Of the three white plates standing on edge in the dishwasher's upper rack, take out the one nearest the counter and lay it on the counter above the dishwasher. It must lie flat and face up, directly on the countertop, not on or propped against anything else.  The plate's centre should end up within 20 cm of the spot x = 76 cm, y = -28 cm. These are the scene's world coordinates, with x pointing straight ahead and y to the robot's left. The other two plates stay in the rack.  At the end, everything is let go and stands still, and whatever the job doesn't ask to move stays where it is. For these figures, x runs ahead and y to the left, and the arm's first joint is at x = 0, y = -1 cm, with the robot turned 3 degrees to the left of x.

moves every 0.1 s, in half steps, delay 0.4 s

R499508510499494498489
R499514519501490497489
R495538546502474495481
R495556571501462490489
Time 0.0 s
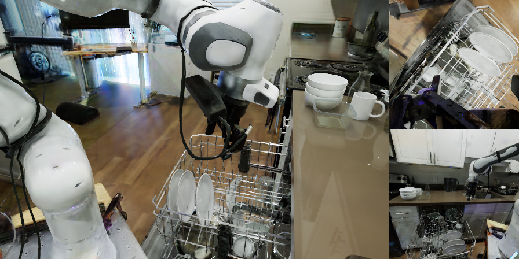C529 R515593389480597514461479590089e419497340

R490586601501446488479
R488606622501436486489
R488622629501430486479
R487632632501430486488
R489638627502432487479
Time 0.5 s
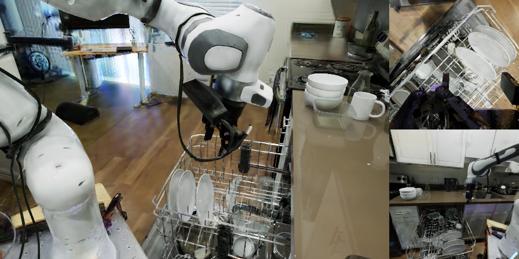C529 R514599397481598511446481582067e423496343

R490642621502436487487
R492638604501446490489
R495632587502454492500
R500602564502466495500
R505574547503478496500
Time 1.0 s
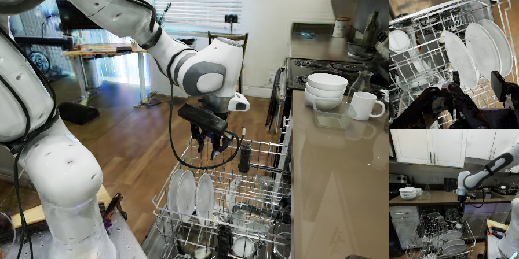C529 R510623420489599504414488550038e437495355

R510538531504488498500
R511512524504494500500
R509498518
R508492514
R507494512
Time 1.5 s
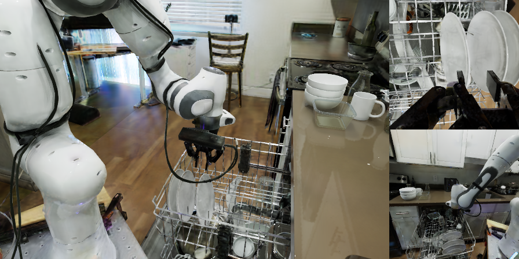C529 R508643431492600501405492530035e448498370

R504494512
R503496510
R501498506
hold
hold
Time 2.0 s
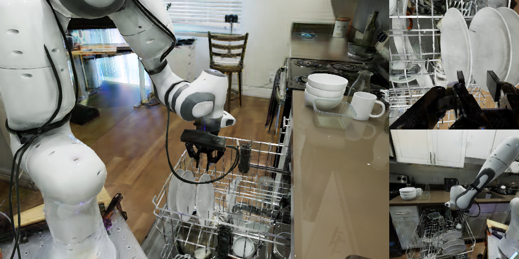C529 R509643432492600502405492529035e450499372

hold
hold
hold
R500510500
R498518501
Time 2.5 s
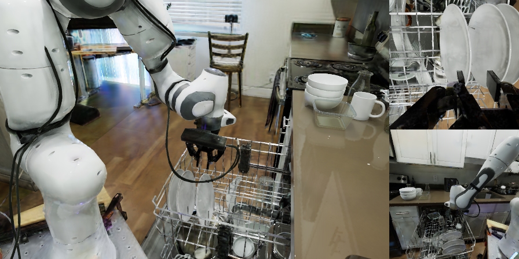C529 R509642433492600503405492529035e450499373

R496544505
R492566506
R489584506
R488596504
R491586500
R496574500
R500554500
R504538503
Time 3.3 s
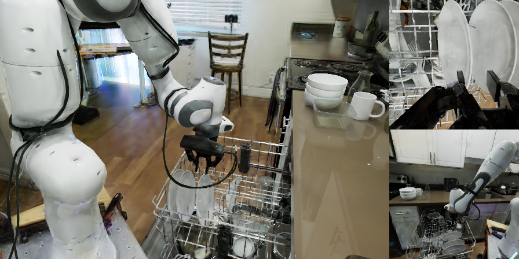C529 R508651434492600503405491529035e454501378

R505522504501500497465
R505510504501500497465
R504502503501500497468
R501498502500500500477
R501498502500500500486
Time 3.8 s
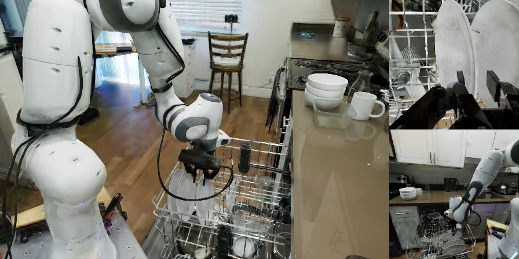C529 R507663434492600502405492529034e460506386

R503498501500500500493
R503498501500500500493
R503498501500500500493
hold
hold
